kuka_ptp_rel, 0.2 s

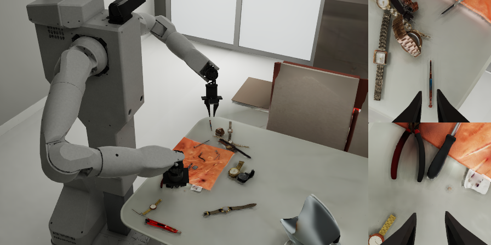R joints -56 -67 89 112 -7 -14 57, 404 -197 62, -14 36 -92, 92 40 2, 36. L joints -16 71 -11 -117 11 40 49, 384 344 73, 14 -31 -94, -92 -40 0, 19. Camera 910 -1437 1292, -29 77 -56, 93 35 0

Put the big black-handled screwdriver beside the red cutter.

R: PTP_REL {A1 3.11, A2 1.27, A3 -1.75, A4 2.95, A5 -6.11, A6 -12.03, A7 -8.38}
R: GRIP(36.4)
L: GRIP(20.5)
